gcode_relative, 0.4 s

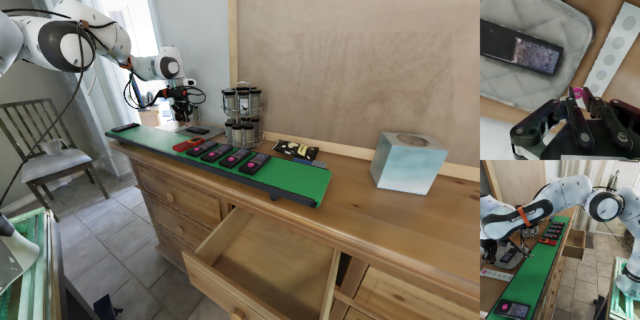R 719 340 57, 10 3 -99, -53 85 -2, 18. Camera 250 -611 335, 59 66 -47, 73 -68 -4

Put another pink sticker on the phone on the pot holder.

G91 G1 X3.5 Y-32.8 Z-0.2 A0.0 B-0.1 C16.6 S0.0
